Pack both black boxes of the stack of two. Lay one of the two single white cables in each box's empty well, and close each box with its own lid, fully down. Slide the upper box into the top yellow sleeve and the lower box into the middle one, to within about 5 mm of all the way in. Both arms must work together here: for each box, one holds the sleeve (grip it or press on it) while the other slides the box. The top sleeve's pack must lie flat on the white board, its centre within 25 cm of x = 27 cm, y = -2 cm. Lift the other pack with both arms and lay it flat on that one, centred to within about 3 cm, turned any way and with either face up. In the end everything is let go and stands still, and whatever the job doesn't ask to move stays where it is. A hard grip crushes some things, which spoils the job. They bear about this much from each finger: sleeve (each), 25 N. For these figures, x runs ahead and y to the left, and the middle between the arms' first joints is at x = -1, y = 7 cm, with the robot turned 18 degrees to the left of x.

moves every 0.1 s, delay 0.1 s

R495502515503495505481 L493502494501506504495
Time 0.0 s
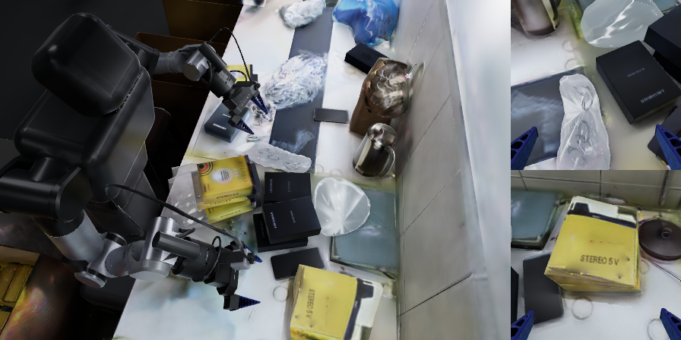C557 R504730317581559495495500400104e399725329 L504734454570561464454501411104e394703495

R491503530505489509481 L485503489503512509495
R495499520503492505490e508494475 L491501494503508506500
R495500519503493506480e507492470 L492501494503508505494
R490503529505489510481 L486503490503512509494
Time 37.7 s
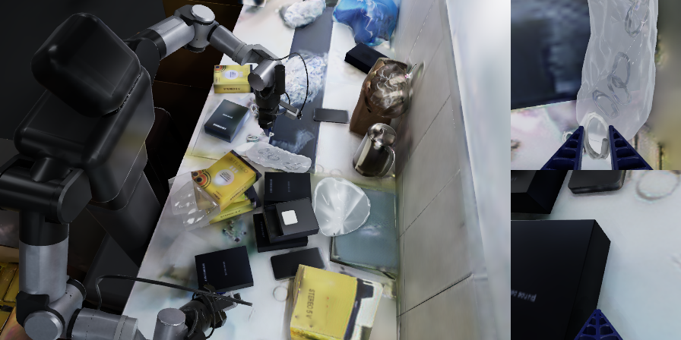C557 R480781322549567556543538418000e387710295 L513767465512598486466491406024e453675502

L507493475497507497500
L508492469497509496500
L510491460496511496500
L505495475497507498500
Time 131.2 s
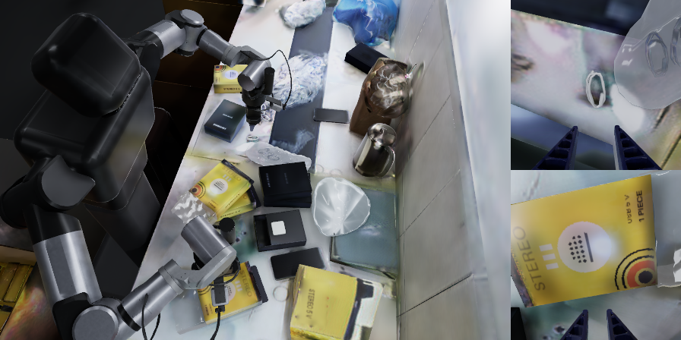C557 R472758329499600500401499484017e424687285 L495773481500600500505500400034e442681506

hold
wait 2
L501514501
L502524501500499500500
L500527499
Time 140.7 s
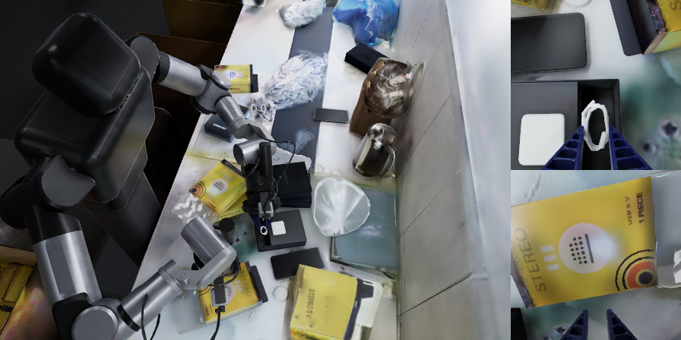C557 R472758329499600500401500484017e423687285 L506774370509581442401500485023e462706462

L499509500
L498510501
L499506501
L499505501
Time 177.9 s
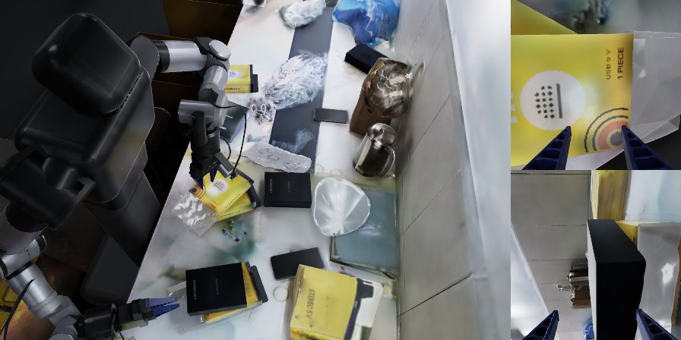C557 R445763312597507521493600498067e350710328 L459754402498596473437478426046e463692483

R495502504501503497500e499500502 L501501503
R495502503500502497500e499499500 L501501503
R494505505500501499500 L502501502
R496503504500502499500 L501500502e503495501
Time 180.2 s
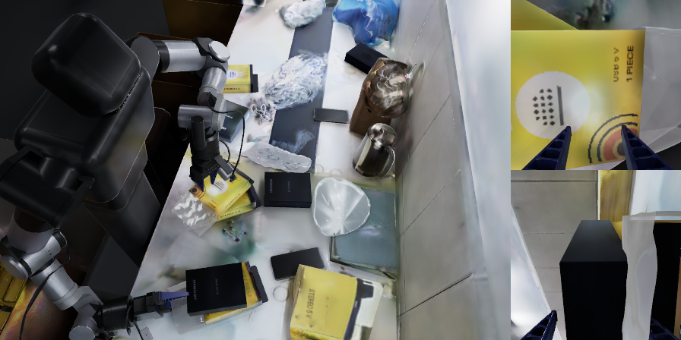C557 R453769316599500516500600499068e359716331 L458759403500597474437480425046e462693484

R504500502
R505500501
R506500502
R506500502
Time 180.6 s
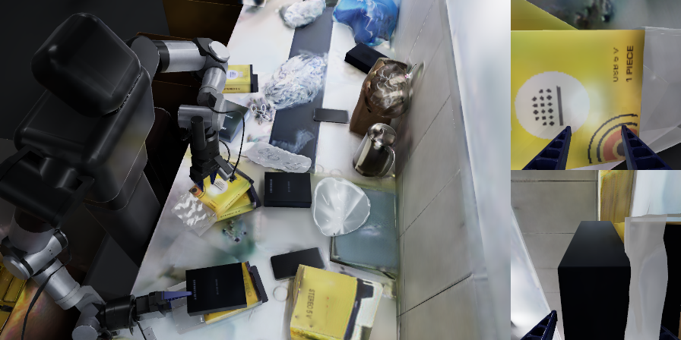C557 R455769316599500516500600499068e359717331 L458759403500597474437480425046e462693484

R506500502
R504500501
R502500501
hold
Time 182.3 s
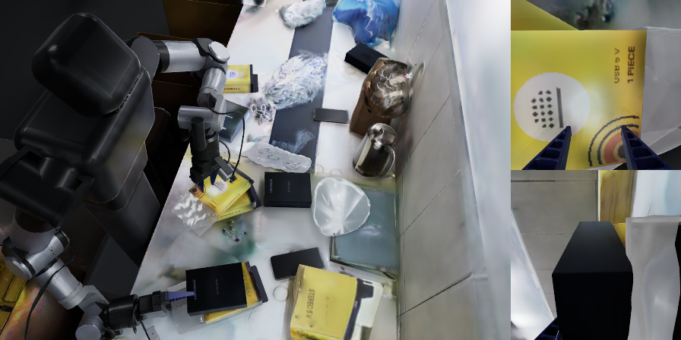C557 R457769317599500516500600500050e360717331 L458760403500596474437480425045e461694484

hold
hold
hold
hold
hold
L500501500
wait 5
R500495500
R500489501
R493490510500494500490
R485493519500489500490
R480497523499486501490
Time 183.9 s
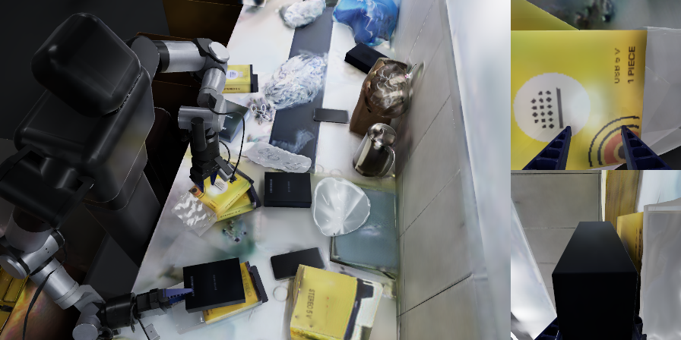C557 R453766321597500523500600500050e357715330 L458760403500596474437480425045e461694484

R478499525499486501490
R478499525500485501490
R478500526500485501490
R478500525500485501490
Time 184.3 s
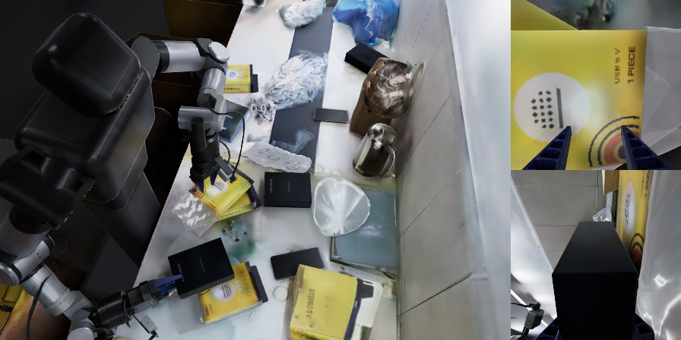C557 R445765330591501541499600499050e354713326 L458760403500596474437480425045e461694484

R478500526500486501490
R478500525500486501490
R477500525500485500490
R478500525499485500490
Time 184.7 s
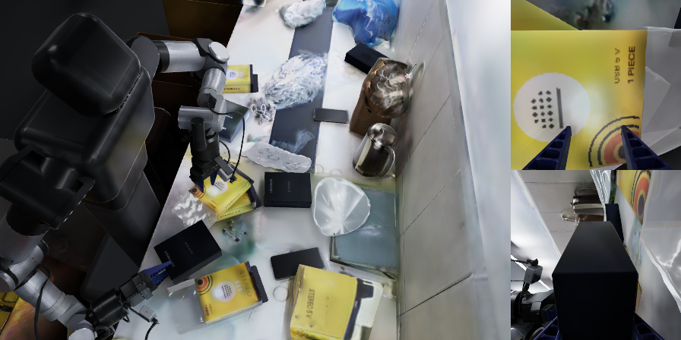C557 R436765340581502559498600499050e353711322 L458760403500596474437480425045e461694484

R481500524499486501490
R489498515500492500490e500501503
R493499514500496500490e498502511
R496500515499498501490
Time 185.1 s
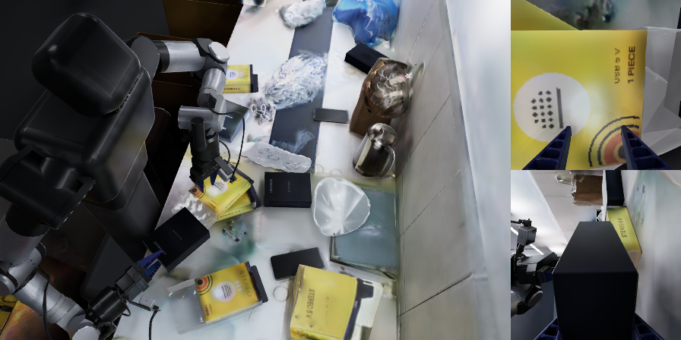C557 R429765349570503571498600497050e353710320 L458760403500596474437480425045e461694484

R495500515
R497500510500499500490
R499501509499499500490
R501501508499500501490
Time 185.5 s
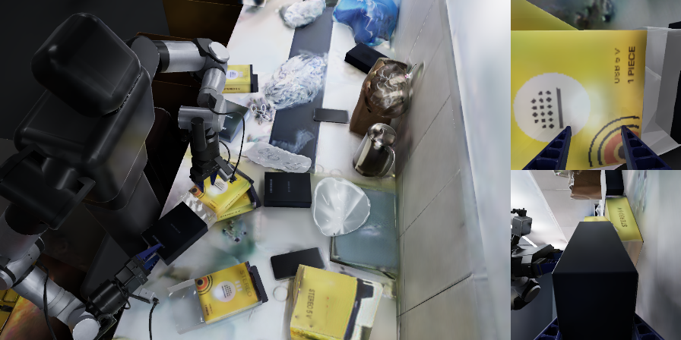C557 R427765354569504573497600496050e351710324 L458760403500596474437480425045e461694484

R501500509
R500500507
R500500507499501500490
R500501506
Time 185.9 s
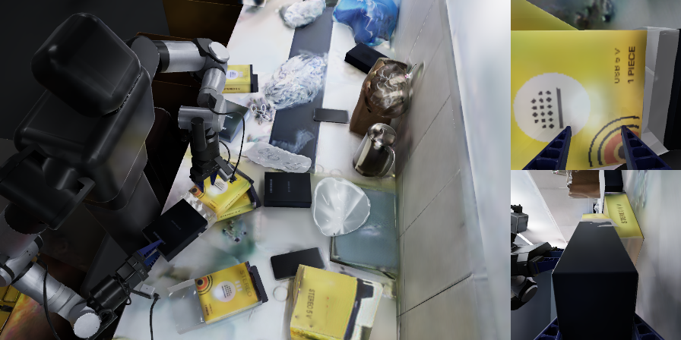C557 R427766357569506572497600496050e350709326 L458760403500596474437480425045e461694484

R500501507500501501490
R501501505
R500500503
hold
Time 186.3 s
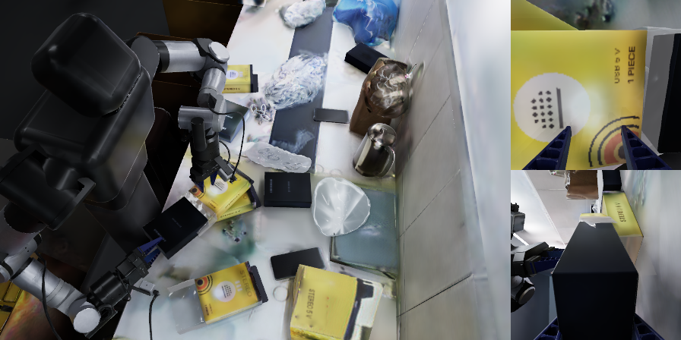C557 R427766359570506571496600495050e349709328 L458760403500596474437480425045e461694484

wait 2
R505500504499500501490
R508501507
R508499509499501500490
R507500508
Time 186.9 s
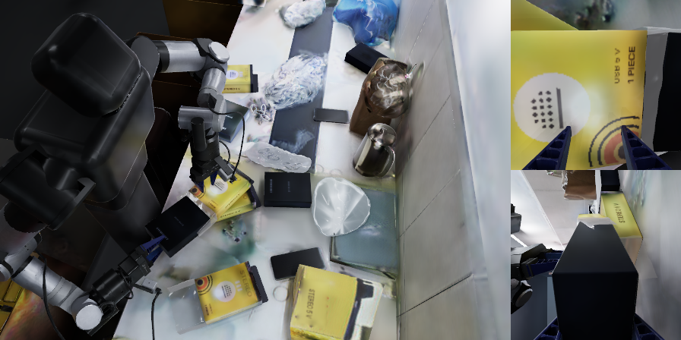C557 R429766361570508571495600494050e349709328 L458760403500596474437480425045e461694484

R506499507
R506500506
R503498505
R499497504e496496495
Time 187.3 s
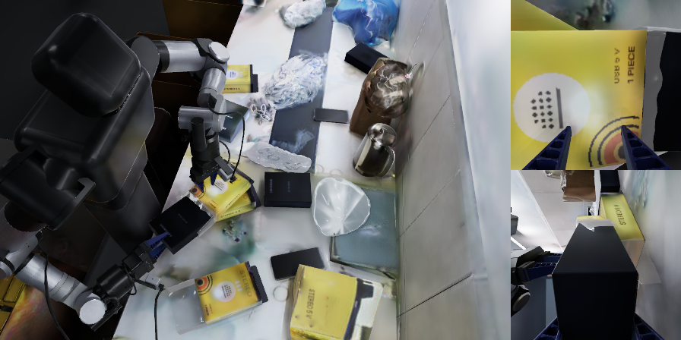C557 R431766363570509570494600493050e348709330 L459760403500596474437480425045e461694484

R497496504e495495494
R496497504
R501499503501498499490
R505501504502497498490
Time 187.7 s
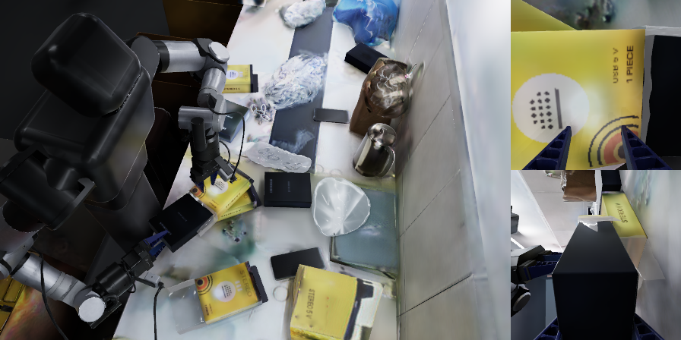C557 R431765364570508571494600494050e348708329 L459760403500596474437480425045e461694484

R508502505502496498490
R509502505502496498490
R509502504502496497490
R509502505502497497490
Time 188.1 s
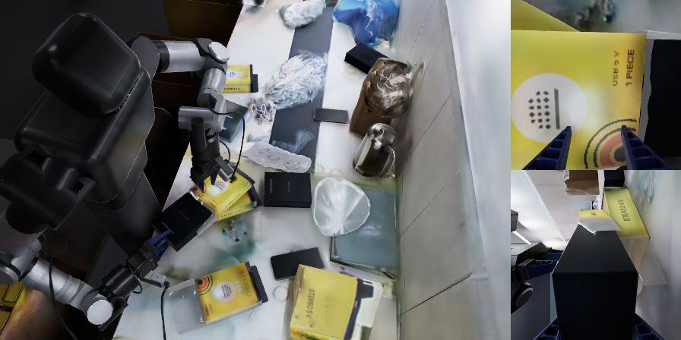C557 R433767365567505574496600496050e352711327 L459760403500597474437480425045e461694484

R510503506502498498490
R511503507502499498490
R511503508502499498490
R511502510
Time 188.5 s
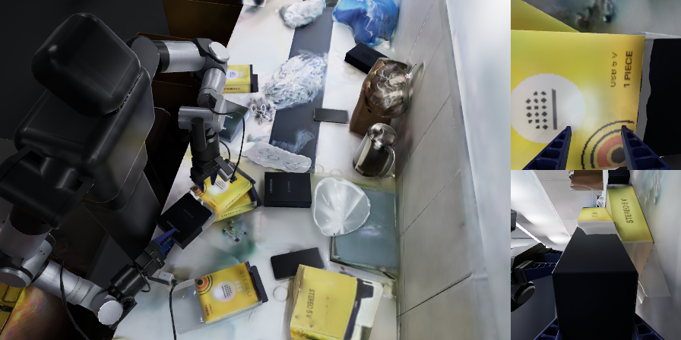C557 R437768368565501576499600499050e357715327 L459760403500597474437480425045e461694484

R514501514
R516500516
R517499517
R516499517
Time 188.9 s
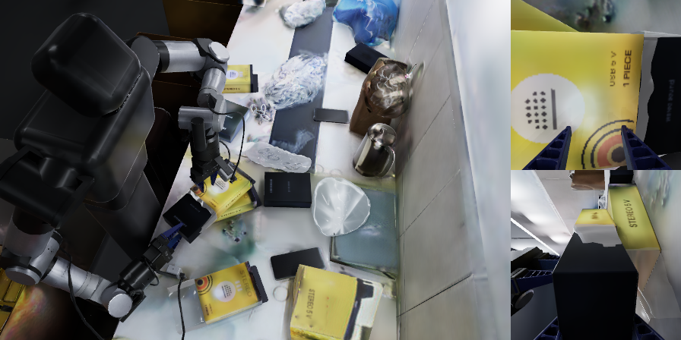C557 R443769374565501576500600499050e360717329 L459760403500596474437480425045e461694484

R516499518
R516499518e508504500
R515499516e508504497
R512499513
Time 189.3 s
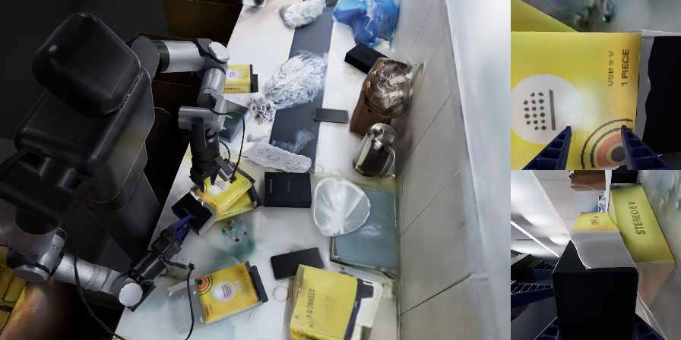C557 R449769381565501576499600500050e363718331 L459760403500596474437480425045e461694484

R510499511
R506500507
R505500505
R506500505e505501494
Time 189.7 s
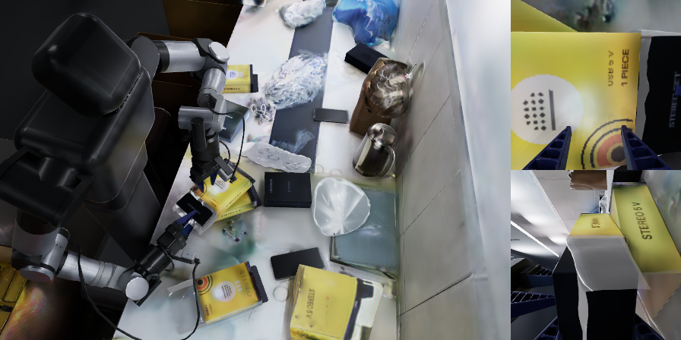C557 R451769384565501576500600499050e364719331 L459760403500596474437480425045e461694484

R506499506e505501493
R504500505
R504500505
R505500505
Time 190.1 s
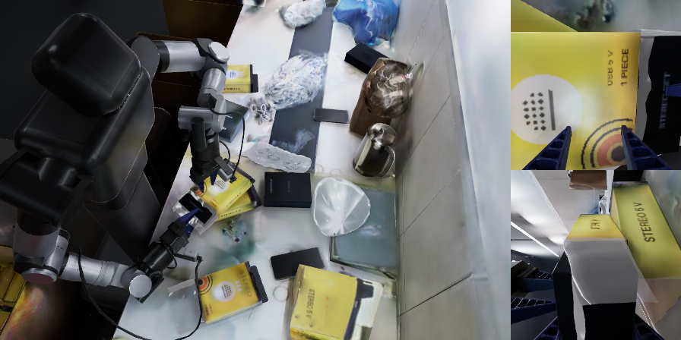C557 R453769386565501576500600500050e365720330 L459760403500596474437479425045e461694484

R505500505
R503500503
hold
hold
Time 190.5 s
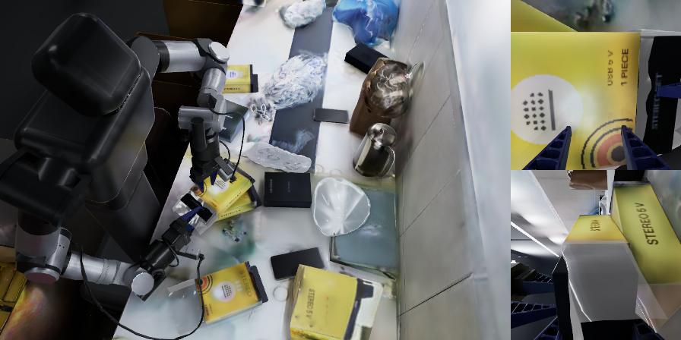C557 R454769388565500576500600499050e366720331 L459760403500596474437479425045e461694484

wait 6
R500500500500500499504
hold
hold
hold
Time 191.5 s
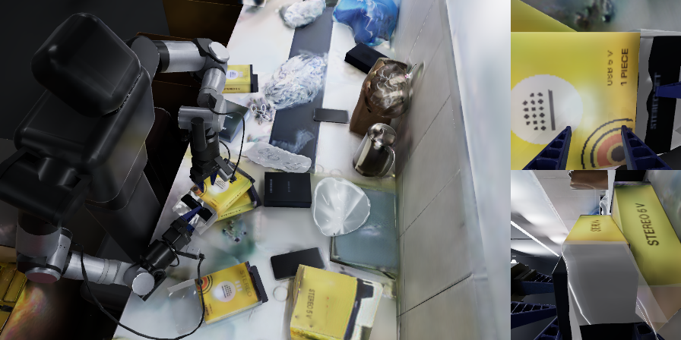C557 R454769388565500576500600499050e366720331 L458760403500596474437479425045e461694484

hold
R500499499500500500515
R500499500500500500515
R500500500500500500510
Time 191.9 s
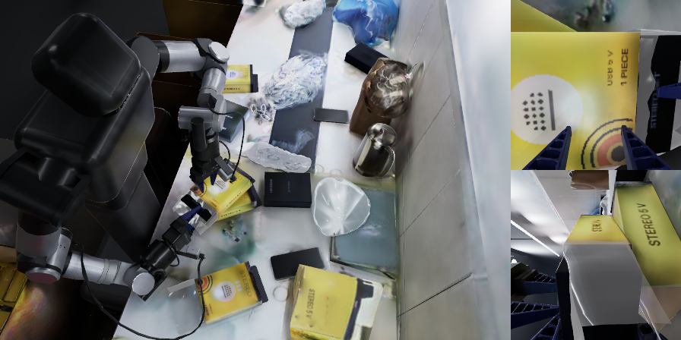C557 R455768388565500576501600500063e366720331 L458760403500596474437479425045e461694484

hold
hold
hold
R494500493
R489500486
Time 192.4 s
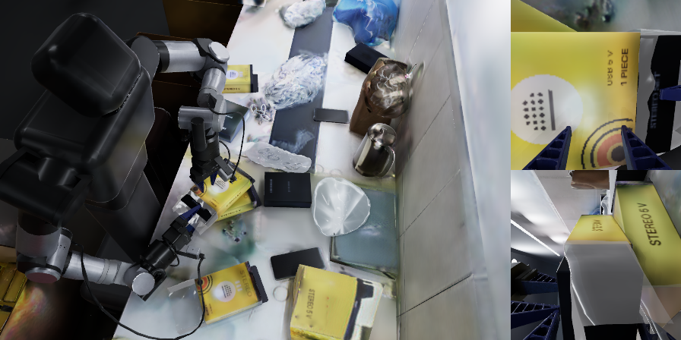C557 R454768387565499576501600500063e366720330 L458760403500596474437479425045e461694484

R486501483
R486501484
R490501491500500500480
R494502499500501501480
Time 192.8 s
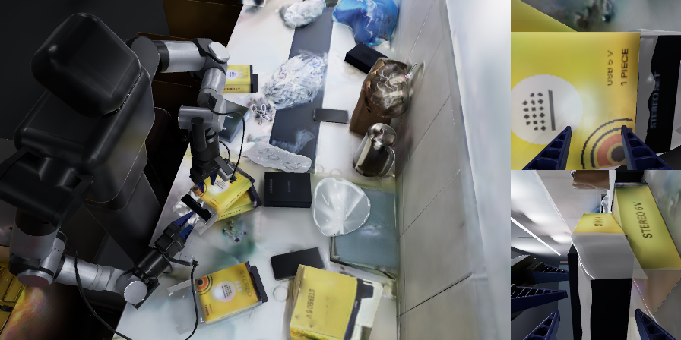C557 R449768382565500576501600500059e364719328 L458760403500596474437479425045e461694484

R496501503500501500467
R496500504500500500477
R504500510501500500483
R511500515501500500494
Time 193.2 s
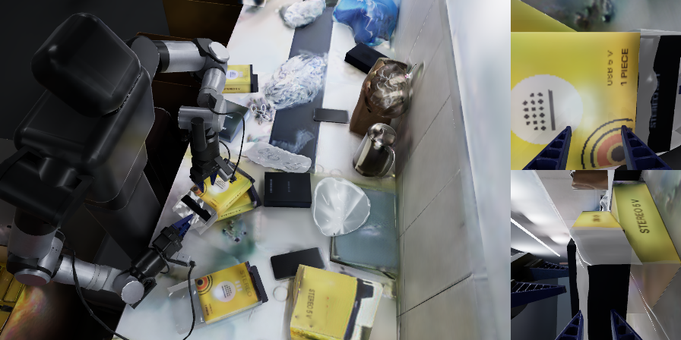C557 R448768383566500576501600500022e363718329 L458760403500596474437479425045e461694484

R515500517500500500493
R513500515500500500495
R510499512e506503498
R508499510e506502496
